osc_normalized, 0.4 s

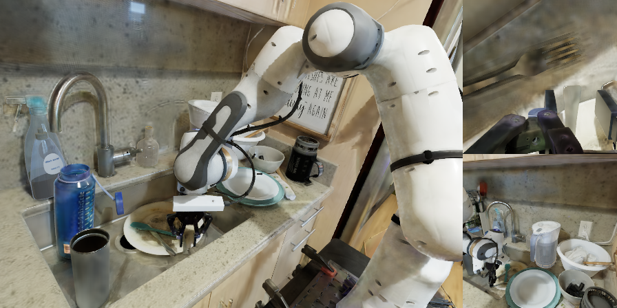R 484 118 72, -20 12 -97, 54 84 -1, 36. Camera 39 533 652, 58 -71 -40, -71 -68 17

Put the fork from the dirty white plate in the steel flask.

[-0.022, 0.015, -0.125, 0.000, 0.000, 0.000, 0.19]
